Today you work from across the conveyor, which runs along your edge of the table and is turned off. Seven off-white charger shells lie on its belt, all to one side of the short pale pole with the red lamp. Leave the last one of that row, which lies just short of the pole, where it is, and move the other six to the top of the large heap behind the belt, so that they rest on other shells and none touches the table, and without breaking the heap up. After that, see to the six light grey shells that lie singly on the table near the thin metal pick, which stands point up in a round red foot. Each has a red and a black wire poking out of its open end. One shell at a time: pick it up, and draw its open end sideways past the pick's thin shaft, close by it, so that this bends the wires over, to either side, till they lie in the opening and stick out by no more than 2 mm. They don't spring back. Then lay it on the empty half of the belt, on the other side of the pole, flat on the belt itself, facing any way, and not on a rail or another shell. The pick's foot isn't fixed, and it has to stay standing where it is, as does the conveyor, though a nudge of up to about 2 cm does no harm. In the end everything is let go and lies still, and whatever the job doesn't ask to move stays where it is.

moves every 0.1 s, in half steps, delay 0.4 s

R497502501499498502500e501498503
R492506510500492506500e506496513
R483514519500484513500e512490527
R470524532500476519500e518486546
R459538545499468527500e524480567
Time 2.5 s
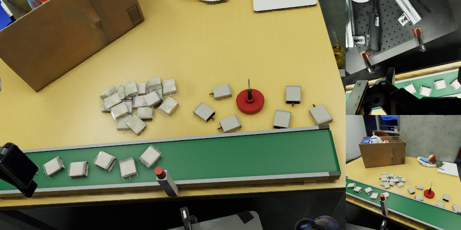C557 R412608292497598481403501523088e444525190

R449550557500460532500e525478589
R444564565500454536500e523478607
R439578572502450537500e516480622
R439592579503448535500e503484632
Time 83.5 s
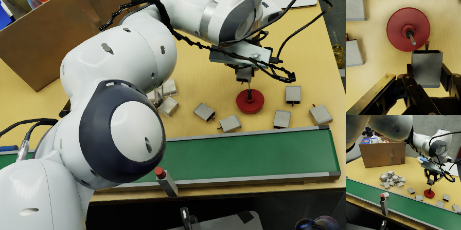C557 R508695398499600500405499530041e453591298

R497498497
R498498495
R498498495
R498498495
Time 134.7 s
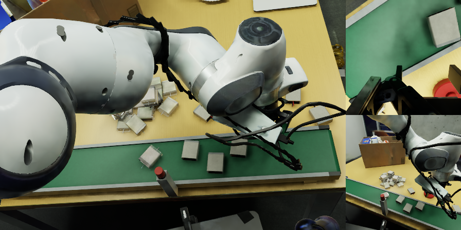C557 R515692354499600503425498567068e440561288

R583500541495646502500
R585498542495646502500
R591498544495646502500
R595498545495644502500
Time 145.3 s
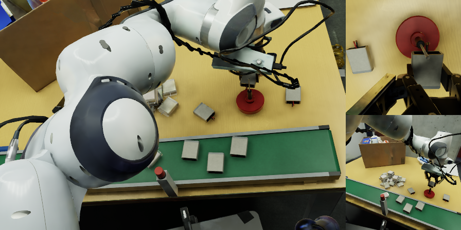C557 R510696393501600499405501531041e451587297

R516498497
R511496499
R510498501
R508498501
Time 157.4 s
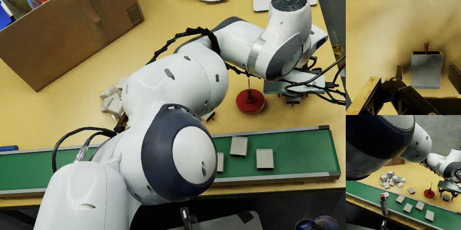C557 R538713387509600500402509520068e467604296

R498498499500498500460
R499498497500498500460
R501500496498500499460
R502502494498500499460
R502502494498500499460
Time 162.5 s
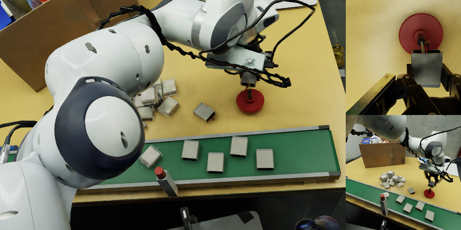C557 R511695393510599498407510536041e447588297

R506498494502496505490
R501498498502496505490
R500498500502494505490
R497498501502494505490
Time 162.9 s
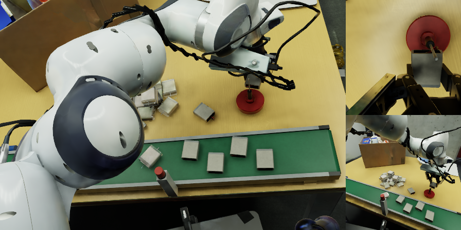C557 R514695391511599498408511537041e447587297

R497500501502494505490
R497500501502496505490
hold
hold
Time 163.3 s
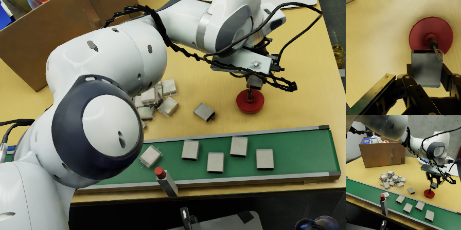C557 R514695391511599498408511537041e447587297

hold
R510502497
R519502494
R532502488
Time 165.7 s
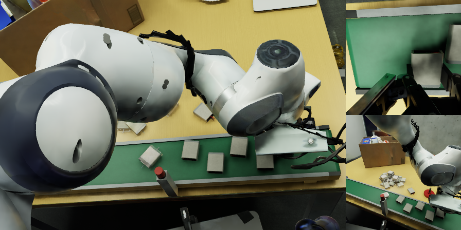C557 R524701344507600500400507506041e447562289

R508496509
R501498509
R497500508
R497500503
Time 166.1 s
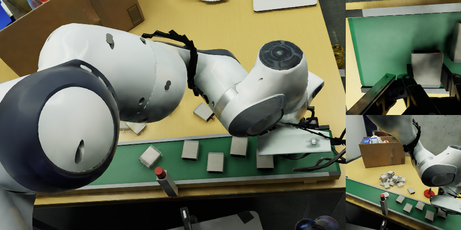C557 R527700344508600501401508507041e448563289

hold
hold
hold
R501512498
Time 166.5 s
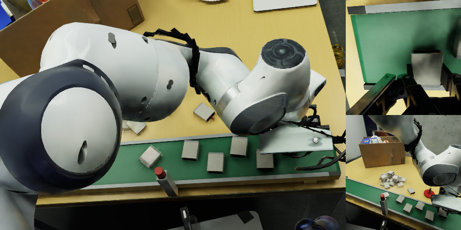C557 R527700345508600502401508507041e448563289

R501522498
R501522498498500499514
R503518499499500497509
R506512500499500496509
R508510503
R508510501
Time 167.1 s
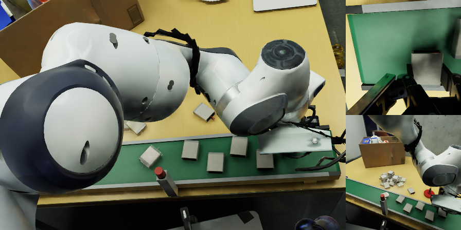C557 R526701345507600502400507507041e449563289

R507510498
R506510500
R504508499
R504506501
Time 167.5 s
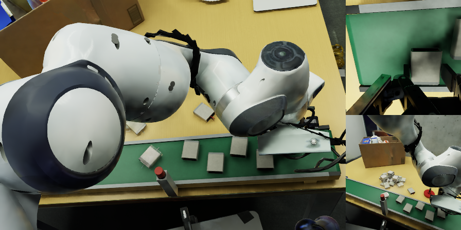C557 R526701345507600502401507507050e449563289

hold
hold
hold
hold
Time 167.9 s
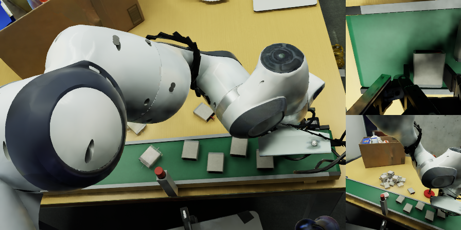C557 R527703345509600502401508507050e449564289

R498476499
R496452501
R473426516497492501518
R448408529499486504518
R404418552497472508515
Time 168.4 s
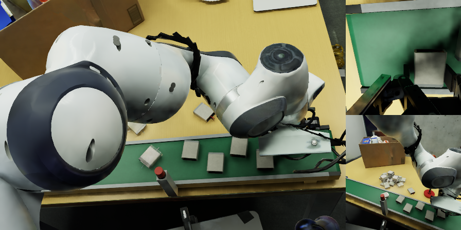C557 R527702345509600502401509507050e448564289

R372436566497460509506
R352460574492448510500
R348476579492438510500
R351486582490432509500
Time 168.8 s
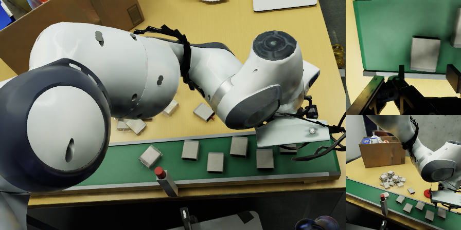C557 R523694352511599504401511499068e444561288

R357490584490430509500
R368498584490432509500
R374508584489434507500
R406542565490444505500
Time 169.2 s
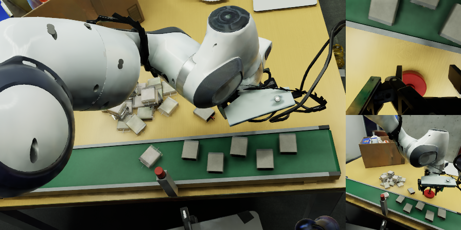C557 R503690364507600505403508475068e438559286

R434572549490454503500
R473584524491466501500
R499584508492476499500
R516556503494486500500
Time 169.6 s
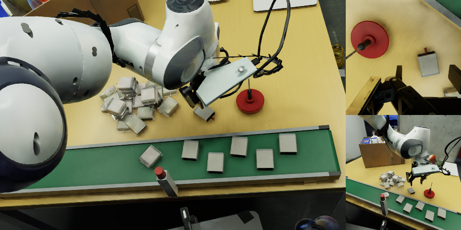C557 R478691379500600504419503441068e434562287

R517526506496492501500
R514502507
R508492507
R504490501
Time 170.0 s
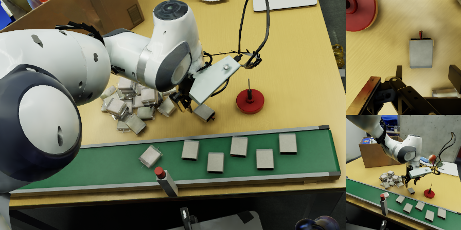C557 R473704381500600500429500430068e434570291

R503492497
R504494495
R502494494
R499494496
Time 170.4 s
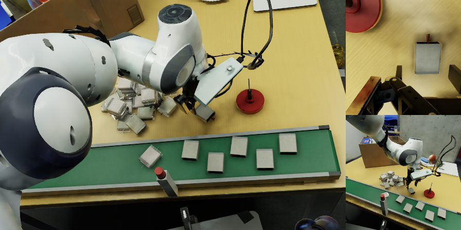C557 R474705383501600501430501429068e435573293

R498494495
R495496496
R495496496
R497496497
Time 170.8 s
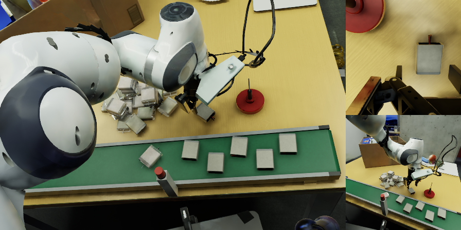C557 R475704383500600500430500428068e436573293

R499498496
R499498496
R500500494
R500500494
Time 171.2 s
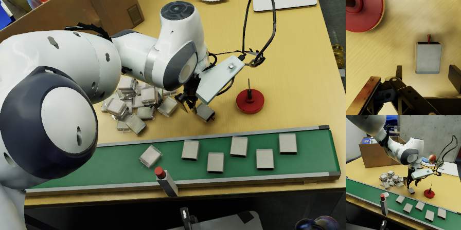C557 R475704383500600499431499428068e436572293

R502500494
hold
hold
hold
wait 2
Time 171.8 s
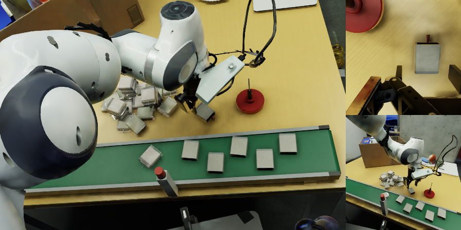C557 R475704382499600499430499428068e436572292

hold
R499522497
R497542490
R497554490
R501562492
R506550500
R508536507
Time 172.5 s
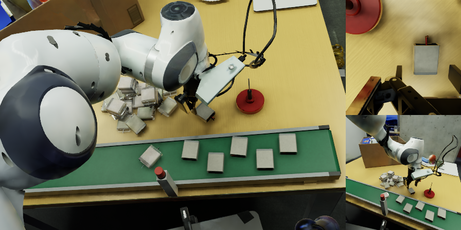C557 R474705381499600498430498428068e436572293

R509522511
R507514515
R505512516
R505512516
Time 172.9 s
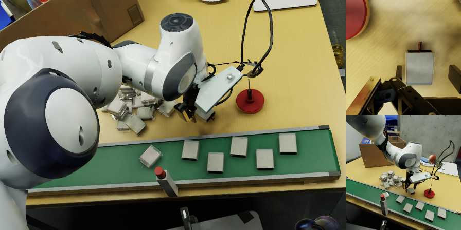C557 R473710378500600497430498428068e436574293

R506514515
R504512512
R503510510
R502506507
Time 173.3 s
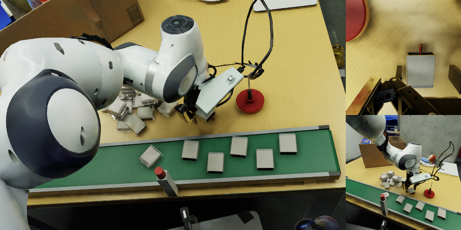C557 R474711378500600498430499429068e436575293

R501502504
hold
hold
hold
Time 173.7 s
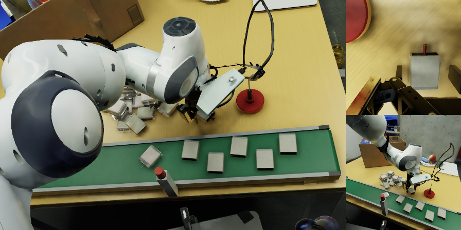C557 R474713380500600499429499429068e436576294

hold
hold
hold
hold
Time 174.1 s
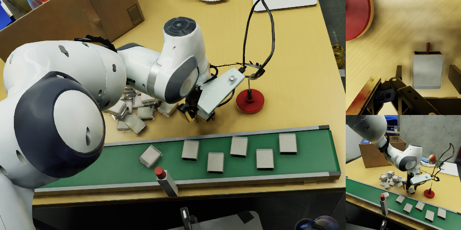C557 R475713380500600500430500428068e436577294

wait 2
R499498497500498500460
R499498497500498500460
R499498497500500500460
R499498497500500500460
R499498497500500500460
R499498497500500500460
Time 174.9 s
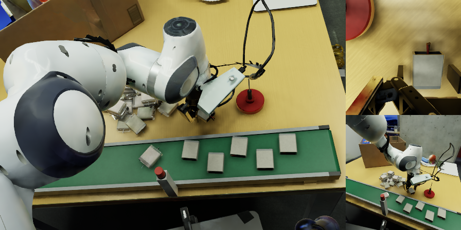C557 R475713380500600500431500428055e436577294

R499498497500500500460
R499498497500500500460
hold
hold
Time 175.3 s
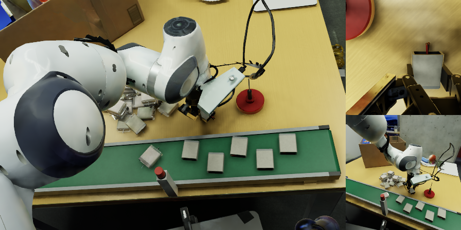C557 R475713380500600500431500428041e436577294

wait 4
R500474500
R499452502
R512416515500518500490
R526390524498538499490
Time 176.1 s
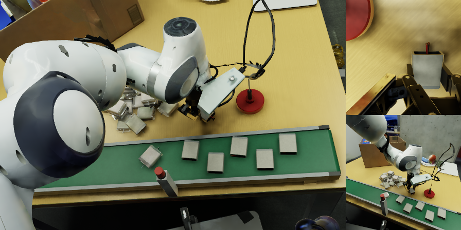C557 R474713380500600499431499428041e436576294

R555398548496574499490
R577418573496600499490
R602456592494622498490
R619490602494632498490
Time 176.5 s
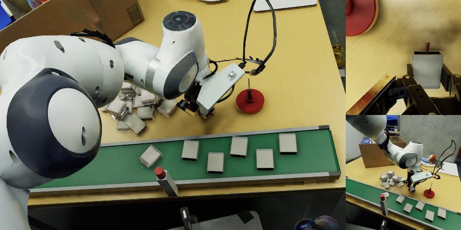C557 R475705382499600502427500432041e437573293

R628520582494620498490
R626536558493602496490
R599540532493572496490
R571534516493550496490
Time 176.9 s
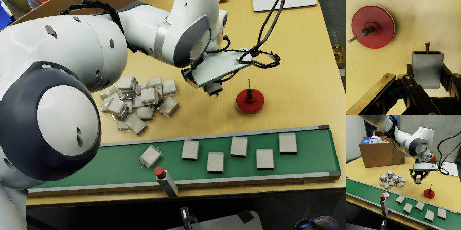C557 R488690392497600502402498481041e441574293

R532526513493530496490
R506518513493516496490
R492514512493508496490
R490514511495506496490
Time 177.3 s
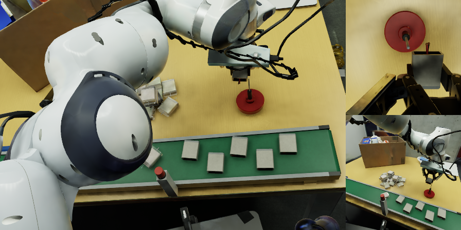C557 R507692396498600503403497524041e451584296

R491514508495504496490
R494514504493504496490
R494512506495502496490
R495508509
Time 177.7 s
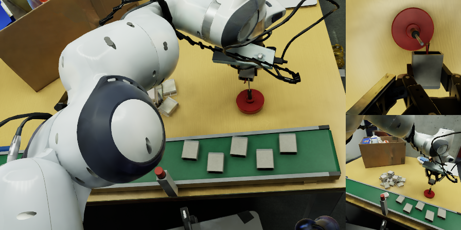C557 R509693397498600503405498530041e453587297

R497502509
R498498506
R501494503
R503494499
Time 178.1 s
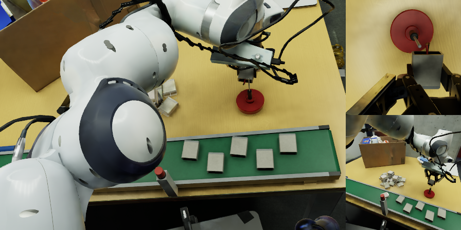C557 R508694397499600500405499531041e453589297

R501496498
hold
hold
hold
